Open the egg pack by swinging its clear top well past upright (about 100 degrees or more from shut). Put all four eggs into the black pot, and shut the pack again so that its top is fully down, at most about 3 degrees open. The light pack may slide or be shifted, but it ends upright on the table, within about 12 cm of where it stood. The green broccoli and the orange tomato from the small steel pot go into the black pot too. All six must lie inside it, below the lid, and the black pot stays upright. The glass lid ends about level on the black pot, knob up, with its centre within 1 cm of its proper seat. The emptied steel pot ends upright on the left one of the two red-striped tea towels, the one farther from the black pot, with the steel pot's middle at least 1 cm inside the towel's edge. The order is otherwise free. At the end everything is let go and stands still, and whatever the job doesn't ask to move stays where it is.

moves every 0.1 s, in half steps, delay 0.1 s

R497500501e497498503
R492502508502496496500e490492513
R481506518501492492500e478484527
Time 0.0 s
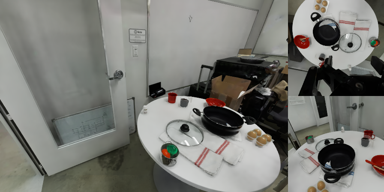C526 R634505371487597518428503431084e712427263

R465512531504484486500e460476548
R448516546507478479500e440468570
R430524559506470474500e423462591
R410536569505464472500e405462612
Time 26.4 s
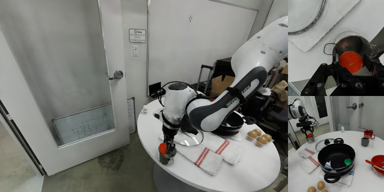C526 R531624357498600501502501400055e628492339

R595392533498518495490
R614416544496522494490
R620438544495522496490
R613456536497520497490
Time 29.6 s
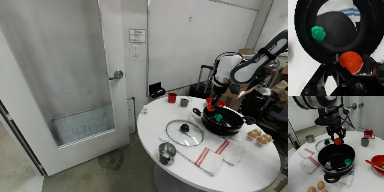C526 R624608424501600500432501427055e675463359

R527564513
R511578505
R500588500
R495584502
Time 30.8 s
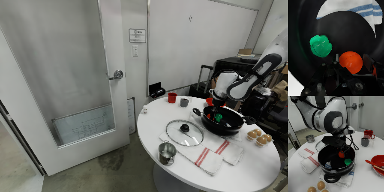C526 R628633426500600499429499429055e673481366

R496514500
R496514498
R498512499
R498506499
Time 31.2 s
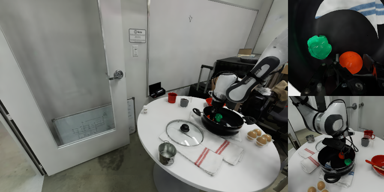C526 R628636426501600499430500429055e673483367

hold
hold
hold
R497498497502498501514
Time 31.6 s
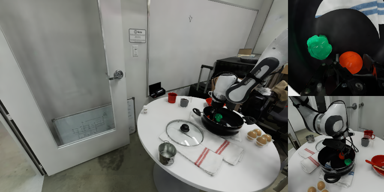C526 R628636426501600500431500428055e673484367

R497498497499500502512
R500498496499502502511
R500498496
R500498496
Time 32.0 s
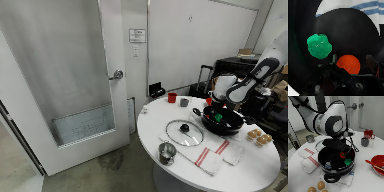C526 R628637426501600500431501428066e673484367

R500498496
R500498496
R500498496
R500498496
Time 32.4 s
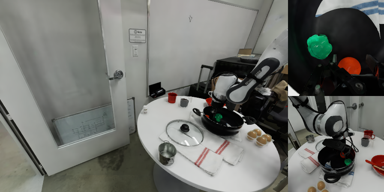C526 R628637426500600500430500428066e673484367

R499496497
R499498497
hold
hold
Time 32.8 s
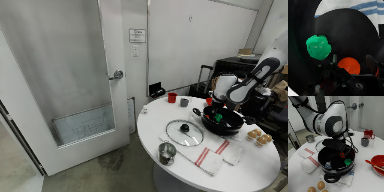C526 R628636426499600500430499428066e674482367

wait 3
R500472500
R500446500
R505408498
R514380493
R536378481497514497500
R558388466495528496500
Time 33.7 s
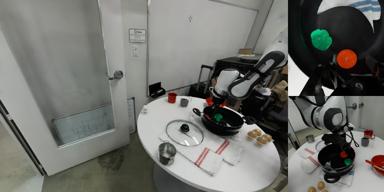C526 R627624428498600502430500429066e676475365

R569418455494542498500
R568444451494550498500
R566466452496554500500
R566478456497556501500
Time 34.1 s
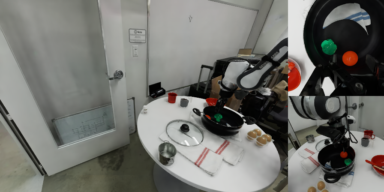C526 R637614422498600501414499449066e680463360

R569484460499558502489
R572486463500558500489
R571486465500558500492
R570484467500558500500
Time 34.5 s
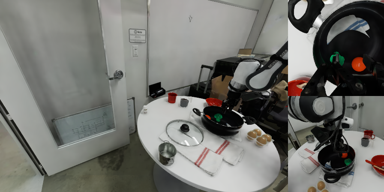C526 R646614417498600500404498472055e682459358

R570482468502558501500
R569482470502558501500
R570482468502558501500
R570482468500558500500
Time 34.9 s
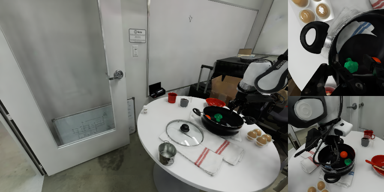C526 R657614412497600502400497504055e683455356

R569484470500558500500
R569484470502558501500
R568484472502558501500
R571484471501558503500
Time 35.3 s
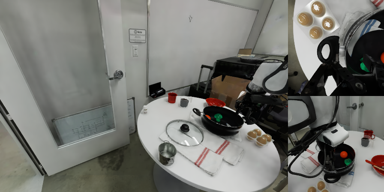C526 R666614408497600503404496529055e685453354

R571484471501558503500
R572484474502556501500
R572484474500556500500
R570484473500556500500
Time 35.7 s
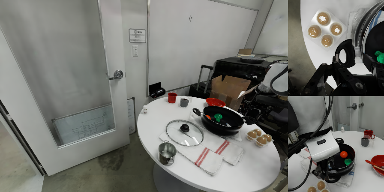C526 R676613403496600504416495554055e688451353

R567484474502558501500
R569484475502558501500
R569488475502558501500
R567490476502558501500
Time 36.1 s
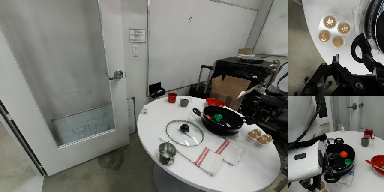C526 R687613398497600505438494578055e692449352

R559498479501556503500
R551506482501556503500
R535518489499540502500
R521526496500524500500
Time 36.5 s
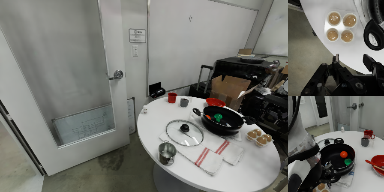C526 R694614394497600506457494590055e695449352

R510532502500512500500
R507534505502508501500
R508532508502506501500
R508532512
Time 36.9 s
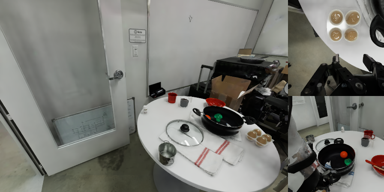C526 R696617392498600506461493592055e696452354

R507530514
R506530516
R506526516
R504520517
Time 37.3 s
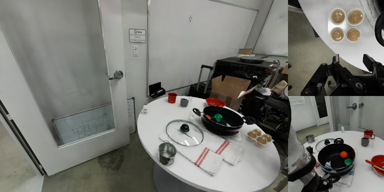C526 R696620392498600506461493592055e697454356

R504516517
R503512519
R502510516
R502508516
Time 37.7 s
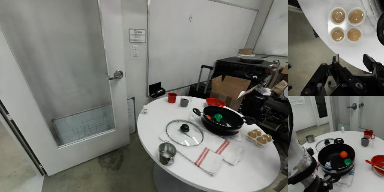C526 R696621392497600506462493592055e697455356

R504508512
R503508508
R503506503
hold
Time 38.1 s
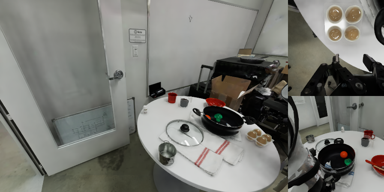C526 R697622394497600507463493592055e698456357

hold
hold
R498496499
R498496499
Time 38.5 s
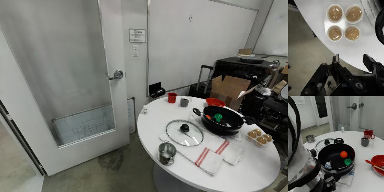C526 R697622394497600507462493592055e698457358

hold
hold
R501496498
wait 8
R500498496
R500498496
R500500496
hold
hold
hold
hold
R501530503
R502560505
R502560505
R501568509
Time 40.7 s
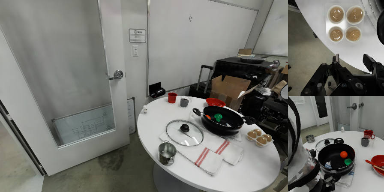C526 R697624393497600505462494592055e698458358

R501568513
R489554506
R477544497
R471532481503496499500
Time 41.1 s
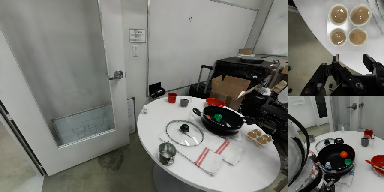C526 R696630391497600504462495592055e698463361

R467524471503494499500
R468518463503494497500
R471514455503492497500
R472514453502490496500
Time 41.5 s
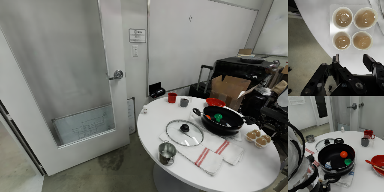C526 R691632386497600503459496591055e695465362

R475512457500488496500
R481512468502490496500
R484512476500486496500
R488512482498486495500
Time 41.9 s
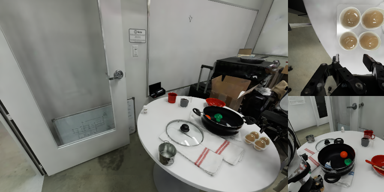C526 R687632380498600500454499589055e691465362

R491512485497486492500
R493512486495486491500
R495512487494486493500
R494512489494484493500
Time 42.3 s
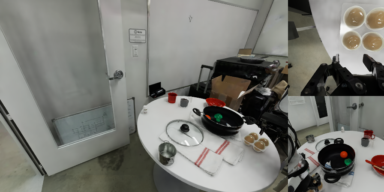C526 R685633377500600498448502586055e686465362

R495510491492484492500
R498510495492486492500
R499508502496490494500
R501506507500494496500
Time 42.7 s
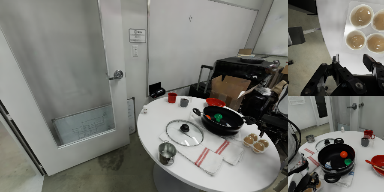C526 R684633375502600494443506582055e682465362

R505504509
R507504509
R507504509
R505504509
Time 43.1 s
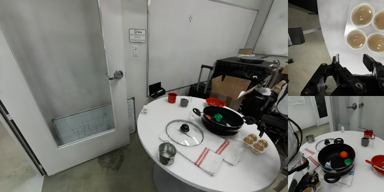C526 R684633375503600494442507581055e680465361

R502506505
R499506502
R500506500
R500506500
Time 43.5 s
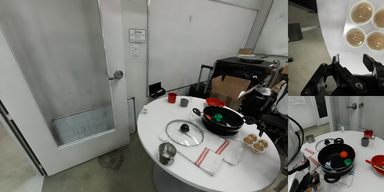C526 R684633376504600494442507581055e680465361

R501506498
R501506498
R501504498
hold
hold
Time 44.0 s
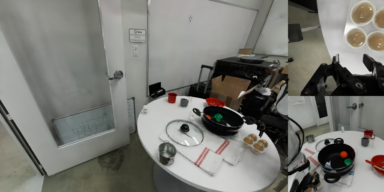C526 R684634376504600494442507581055e680465361

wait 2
R501478507500498500500
R504456512500494500500
R489436517499484502465
R471420518499476502465
R448426511498462504469
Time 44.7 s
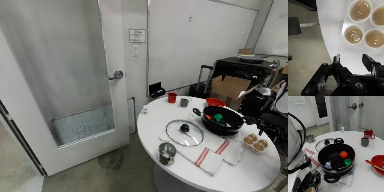C526 R684630379504600495438507578043e678462359

R433438500498452504477
R428454491498446504487
R428466490498444504500
R446476490499444502500
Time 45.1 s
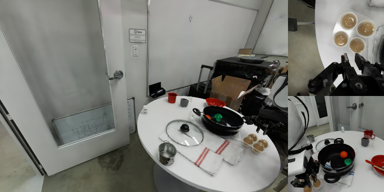C526 R672624381503600496421505561021e674457355

R459480494501444503500
R473482497504442502500
R478482501506442502500
R476482505507442503500
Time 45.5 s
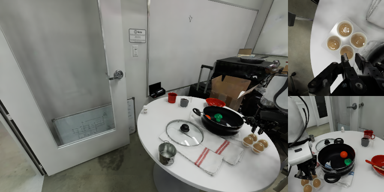C526 R665624381503600498406503534021e670456353

R473484508507442503500
R471484507507442503500
R468486508509442504500
R468486508509442504500
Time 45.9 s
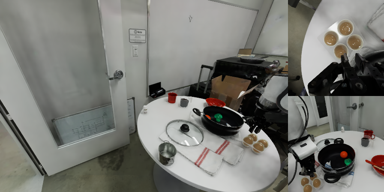C526 R662623382502600501400502509021e668456353

R468488508509442504500
R468490508509444504500
R470492509507448503500
R477494508507458503500
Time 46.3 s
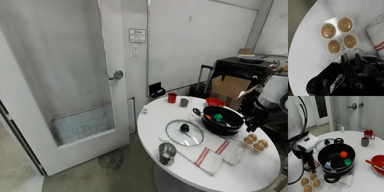C526 R657622383500600504402501482021e667456352

R479496509507462503500
R480496507507462505500
R478498506505462504500
R483500504505472504500
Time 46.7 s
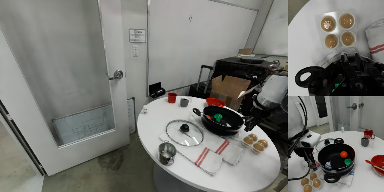C526 R655621383498600506406501465021e666456352

R487500505505478504500
R488500504505480504500
R490500502503486503500
R493500501503490503500
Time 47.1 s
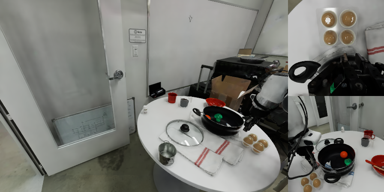C526 R653621384498600506410501457021e666456352

R493500501503492503500
R493498501503494503500
R495498502503494503500
hold
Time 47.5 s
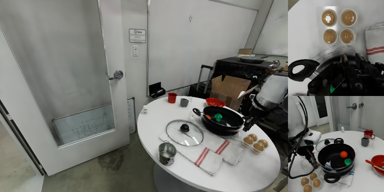C526 R653621384497600507411500455021e666457352

hold
hold
hold
hold
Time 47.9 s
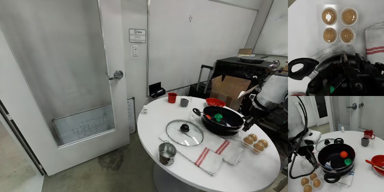C526 R653621384496600508411500454021e666457352

hold
R498508504
R496516509
R495528511
R494538508
R495546507
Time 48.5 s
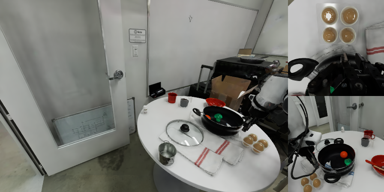C526 R652624385496600508412500453021e665460354

R496548505
R496544505
R496540505
R496530505
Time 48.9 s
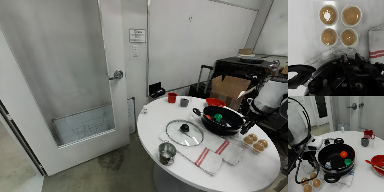C526 R652629385496600507412499453021e664464356

R496520505
R498512495501498498500
R501506487501494498500
R501502477501484498500
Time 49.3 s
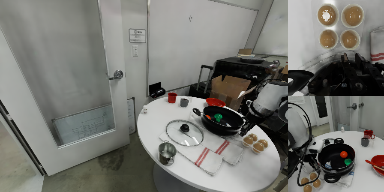C526 R652632384495600507412499452021e663467357

R503500467501476498500
R505498461500470500500
R508498460500470500500
R509498469500478500500
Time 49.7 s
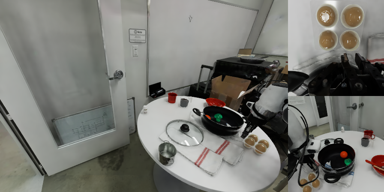C526 R652632380494600507419499441021e661468357

R509496473501480498500
R506496474501482498500
R506496474499482497500
R506496476499484497500
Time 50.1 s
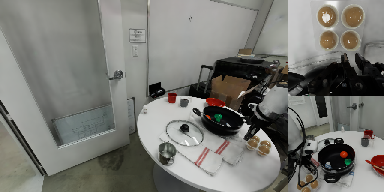C526 R653632377494600506425499434021e661469357

R507496479501484498500
R509496480501482498500
R508498482500486500500
R505498487500490500500
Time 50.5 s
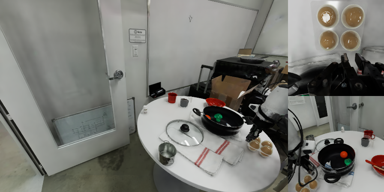C526 R654632374493600506430500429021e660469357

R504498491
R504496495
R502496494
R502496494
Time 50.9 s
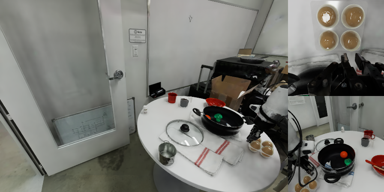C526 R654632374493600506431499427021e659469357

R502496494
R502496496
hold
hold
